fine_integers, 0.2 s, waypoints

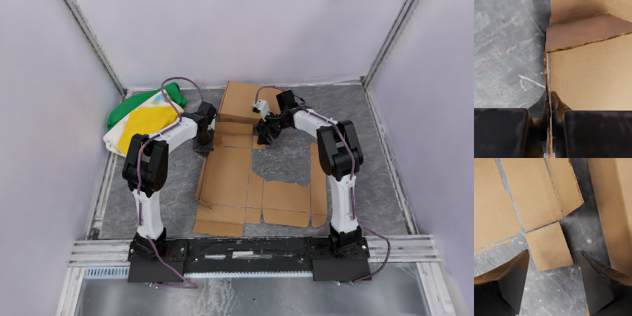R 449 -74 40, 20 69 -69, 89 -43 -17, 60. L 374 157 37, 24 -2 -97, -12 -99 -1, 2. Camera -163 -2 982, 48 3 -88, -1 -100 -4
44902,-7360,3964,-21436,-12452,-7694,6026,37413,15677,3699,31037,-1902,3876,176

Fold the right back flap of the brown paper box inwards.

43367,-6436,1695,-21346,-12492,-7544,6046,37395,15690,3696,31017,-1903,3853,0
